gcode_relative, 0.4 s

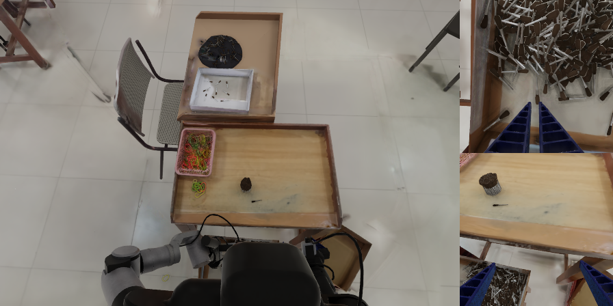R 238 -212 104, 80 14 -58, 18 -98 0, 103. L 214 77 -135, 3 -33 -94, -100 -8 0, 12. Camera 73 36 1221, 42 1 -91, 2 -100 0

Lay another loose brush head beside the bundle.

T2 G91 G1 X-0.3 Y-1.7 Z-11.1 A0.0 B0.0 C0.0 S13.1
